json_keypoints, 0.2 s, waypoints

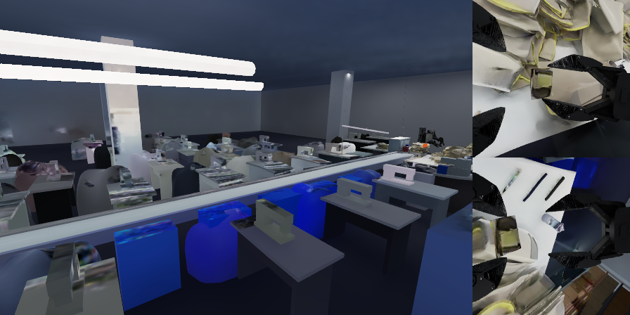R 292 154 217, 22 87 -43, 84 5 54, 59. L 273 237 227, 51 -57 -64, -85 -21 -49, 78. Camera 5517 -7418 1355, -95 23 -21, 23 97 0
{"right": {"points": [266.1, 48.8, 269.4, 259.1, 151.4, 196.0, 325.8, 155.7, 238.4]}, "left": {"points": [212.0, 306.4, 303.9, 231.4, 227.5, 203.0, 314.5, 247.5, 250.7]}}

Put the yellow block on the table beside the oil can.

{"right": {"points": [266.1, 48.4, 269.1, 276.2, 152.4, 206.9, 308.8, 154.4, 227.6]}, "left": {"points": [210.5, 279.2, 319.9, 226.4, 201.8, 217.3, 308.1, 210.3, 269.9]}}
